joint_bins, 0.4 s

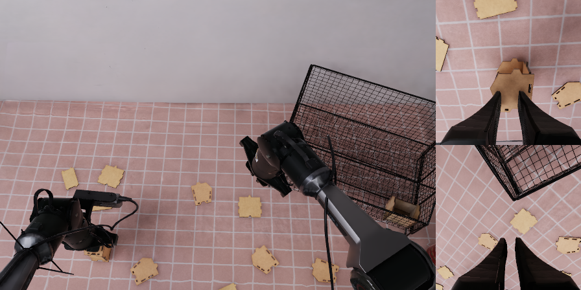R joints 29 108 -93 -2 69 83, 363 -87 154, 15 9 -98, -77 -62 -17, 11. L joints -3 84 -43 -2 52 3, 229 285 73, -1 3 -100, -9 -100 -3, 20. Camera 18 8 939, 47 0 -88, 0 -100 1

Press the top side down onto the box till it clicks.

128 128 128 128 128 128 29 139 129 131 115 119 147 47
